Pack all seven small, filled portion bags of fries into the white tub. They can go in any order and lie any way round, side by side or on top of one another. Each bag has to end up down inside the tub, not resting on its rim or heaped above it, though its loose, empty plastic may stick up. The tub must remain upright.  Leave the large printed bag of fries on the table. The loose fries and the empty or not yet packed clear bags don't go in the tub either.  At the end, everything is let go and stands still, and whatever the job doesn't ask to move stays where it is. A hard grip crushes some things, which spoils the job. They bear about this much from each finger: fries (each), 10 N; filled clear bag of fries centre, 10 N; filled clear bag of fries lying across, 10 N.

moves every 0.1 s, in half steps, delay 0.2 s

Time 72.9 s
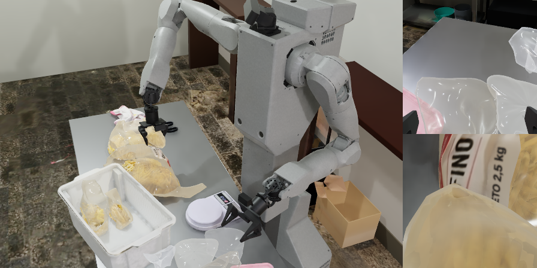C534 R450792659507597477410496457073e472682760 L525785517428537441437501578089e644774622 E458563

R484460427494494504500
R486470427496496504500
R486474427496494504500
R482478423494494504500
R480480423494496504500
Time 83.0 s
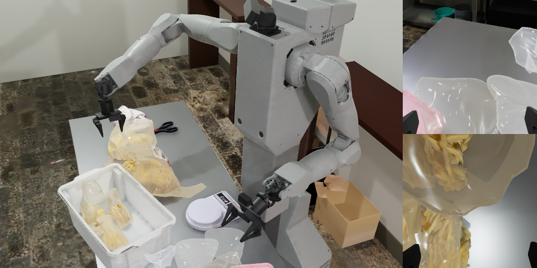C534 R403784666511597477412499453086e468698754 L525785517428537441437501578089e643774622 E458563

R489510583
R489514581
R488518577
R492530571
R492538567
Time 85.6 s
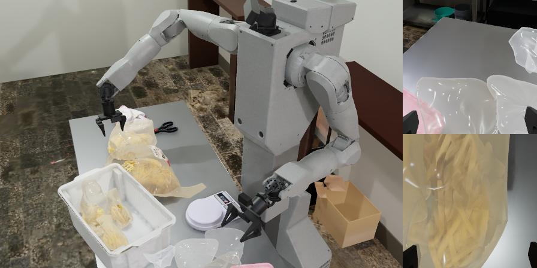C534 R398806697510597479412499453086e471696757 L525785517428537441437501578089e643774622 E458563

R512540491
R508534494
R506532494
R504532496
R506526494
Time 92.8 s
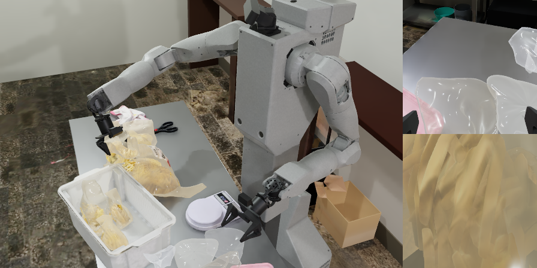C534 R419774612538586464421510440070e458727722 L525785517428537441437501578089e644774622 E458563

R491492418506498506500
R491492416506498504500e469492420
R487498419508498506500e469486420
R483502421508498508500
R484512423508498508500
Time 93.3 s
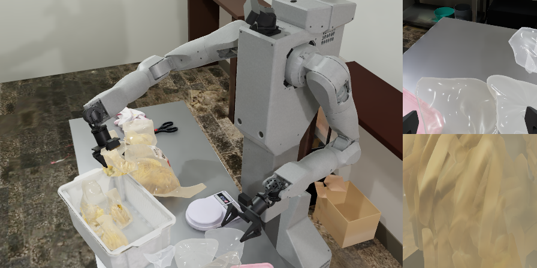C534 R418776595536589471421512440070e453731704 L525785517428537441437501578089e644774622 E458563

R494526430508498506500
R501548448510498505500
R502558460512498505500e497500446
R503566478512498505500e498500460
R497562484510500507500
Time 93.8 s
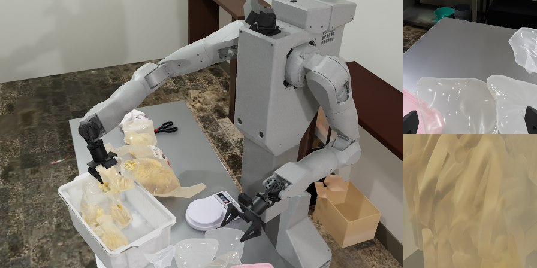C534 R416783580532593480422514440070e450731687 L525785517428537441437501578089e644774622 E458563

R497556490508500508500
R500564498510498505500
R506542500508498502500
R506538500
R502536500
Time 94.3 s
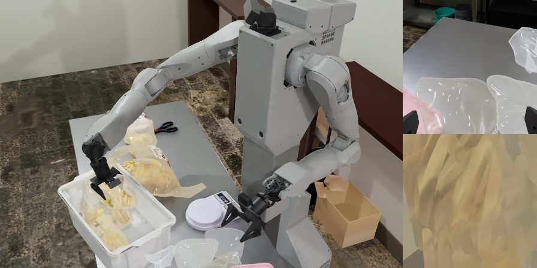C534 R417800579528595489421516441070e451733680 L525785517428537441437501578089e644774622 E458563

R500542502
R504532504
R506528502e502502500
R504522500e500500498
R500516500
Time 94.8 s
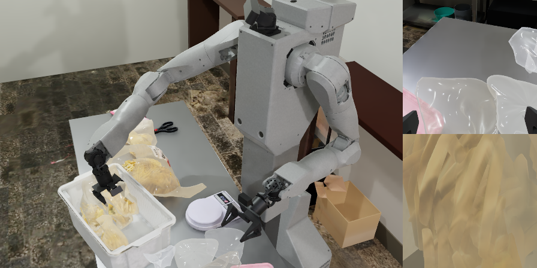C534 R417808579528596490421517441070e453736678 L525785517428537441437501578089e644774622 E458563

R496510498
R500512498
R502514498
R504516500
R502514500
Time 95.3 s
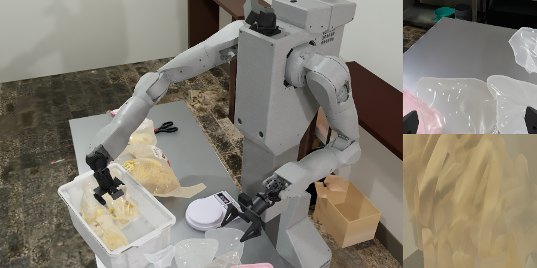C534 R418812579527596490421516441070e453737678 L525785517428537441437501578089e644774622 E458563

R502508500
hold
hold
hold
R500500498500498502514
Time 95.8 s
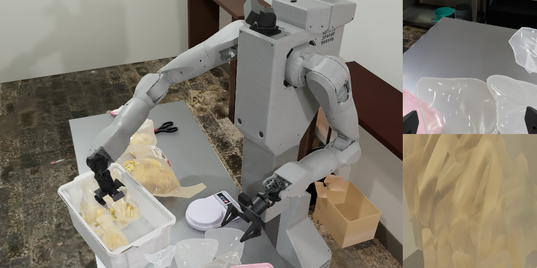C534 R418814580528596490421517441070e454737677 L525785517428537441437501578089e644774622 E458563

R500500498500498502514
R500500498500500500510
hold
hold
hold
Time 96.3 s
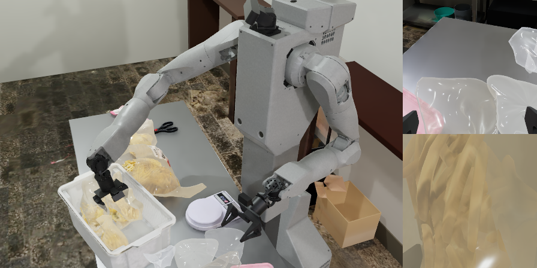C534 R418814579527596490421516441084e454737677 L525785517428537441437501578089e644774622 E458563

hold
R492464504
R486428509
R477394517
R462378530
R463396546
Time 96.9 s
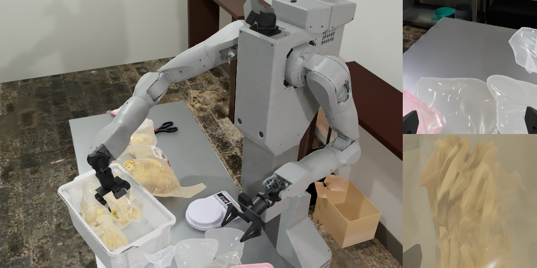C534 R420807579529595491423518439084e452735679 L525785517428537441437501578089e644774622 E458563

R473420552
R487444559
R494458564
R494466570500500502500e492462575
R492474575e494460578
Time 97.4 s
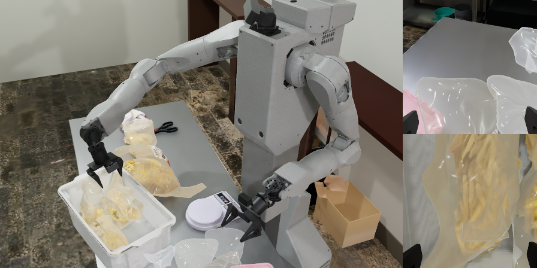C534 R414786588527596490422516439084e447726691 L525785517428537441437501578089e644774622 E458563

R493482583500500504500
R492482579498500504500
R498490578496498504500
R503504582
R507510586500500502500
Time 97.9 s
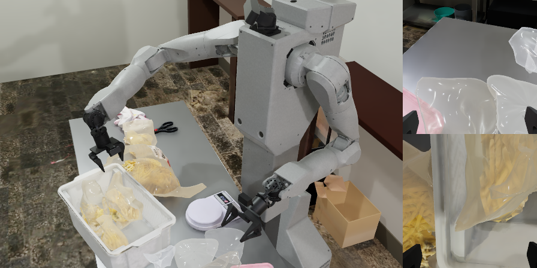C534 R414780604525596488423513438084e448719708 L525785517428537441437501578089e644774622 E458563

R505510584500498502500
R505504582498498502500
R503504580498498504500
R503504582
R503504584498500502500
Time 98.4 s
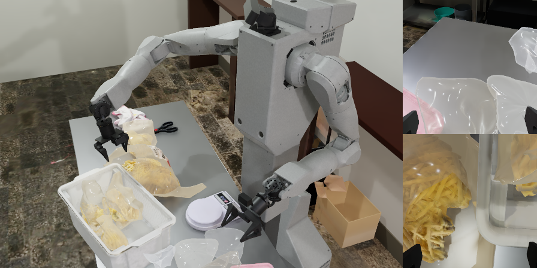C534 R415781624523597487424509436084e453713726 L525785517428537441437501578089e644774622 E458563

R505504582498498504500
R505504584498498504500
R505504582
R505504582500498502500
R505504582498498504500
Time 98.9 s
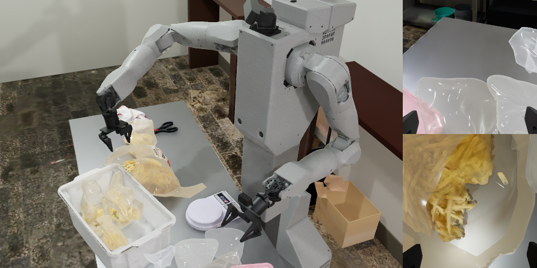C534 R416782640520597485425506434084e458705739 L525785517428537441437501578089e644774622 E458563

R507504582
R507504586500500502500
R505506584500498502500
R507504582
R507504582500500502500
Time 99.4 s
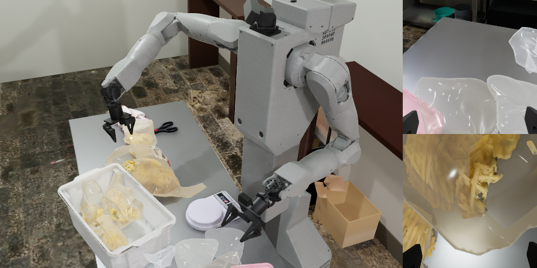C534 R417783657518597483427502432084e465695751 L525785517428537441437501578089e644774622 E458563

R509508582
R509510582500500502500
R509518580
R510522576
R512534569
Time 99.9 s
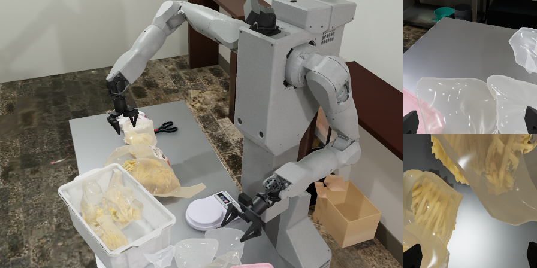C534 R418785675516597482428499431084e471684760 L525785517428537441437501578089e644774622 E458563

R512540563
R508528542
R508530528
R505534518
R505538518
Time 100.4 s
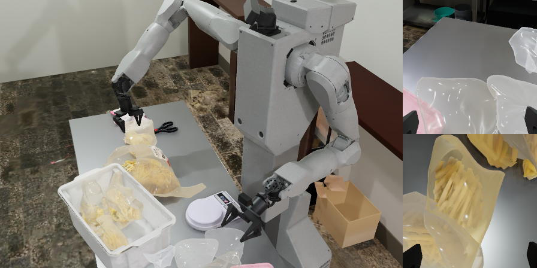C534 R421793688517597482427500431084e475680763 L525785517428537441437501578089e644774622 E458563

R509528518
R508524504
R504522498
R504524498
R506522500
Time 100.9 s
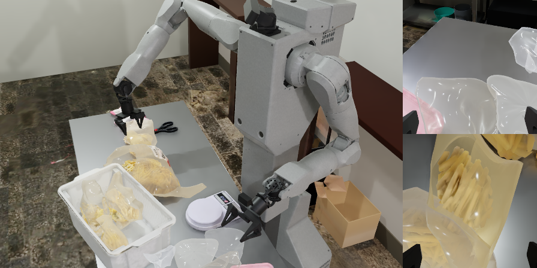C534 R422799691516597482427500432084e475681763 L525785517428537441437501578089e643774622 E458563

R506520502
R502516502
R502516502
R502516502
R504512502
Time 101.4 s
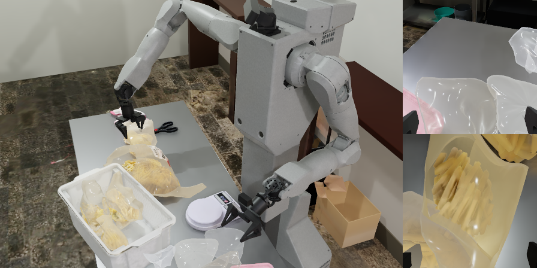C534 R422803690516597482427499432084e474683762 L525785517428537441437501578089e644774622 E458563

R502506504
hold
R500502504
R500502504
R500502504
hold
R508522500500496500500
R516544497500490500500
R526560491500490498500
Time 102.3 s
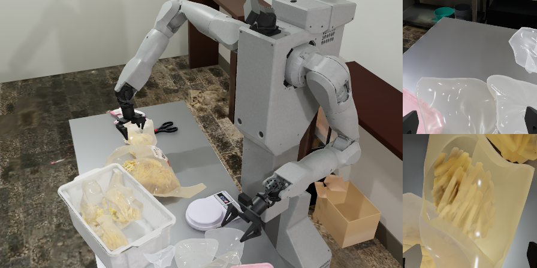C534 R423805691516597482427499431084e473685761 L525785517428537441437501578089e644774622 E458563

R529562484500490496500
R517538487500494498500
R508530492
R506530492
R506532494
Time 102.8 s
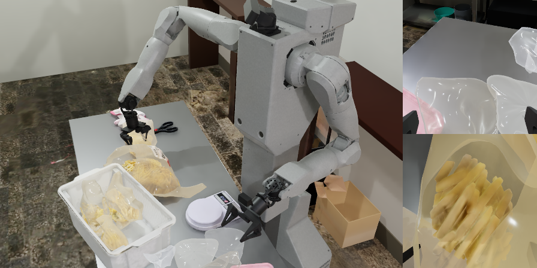C534 R427817689518597484432500427084e471692759 L525785517428537441437501578089e644774622 E458563

R508528498
R508524492
R506518492
R502516496
R504516496
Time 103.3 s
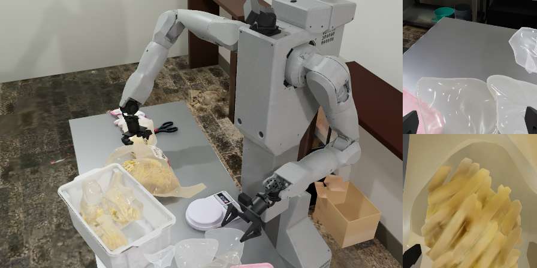C534 R428822688518597484432500427084e471695757 L525785517428537441437501578089e644774622 E458563

R504518496
R506516496
R504510496
R502504498
hold
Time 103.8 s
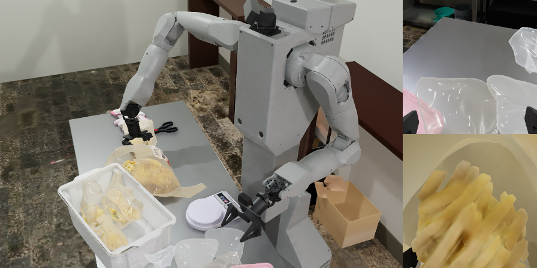C534 R429826688518597484432500427084e470697756 L525785517428537441437501578089e644774622 E458563

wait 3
R500500498500500500495
R498500500500500500495
R500500500500500500495
R500498500500500500495
R500498500500500500495
